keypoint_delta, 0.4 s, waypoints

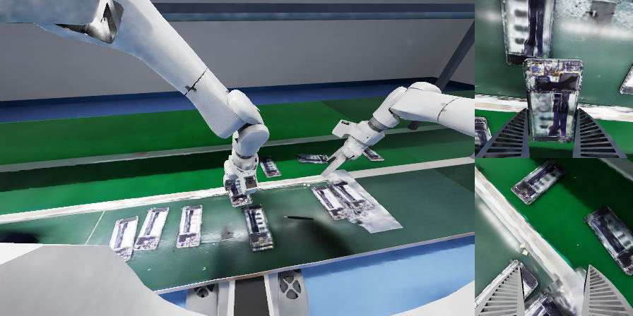R 389 492 594, -32 92 21, 55 0 84, 100. L -8 489 483, -10 92 37, -96 0 -27, 73. Base. Camera 572, -1 59 81, 100 1 0

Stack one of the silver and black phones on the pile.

R500500500498500496503500504 L550508416514500513503499494 B500500500
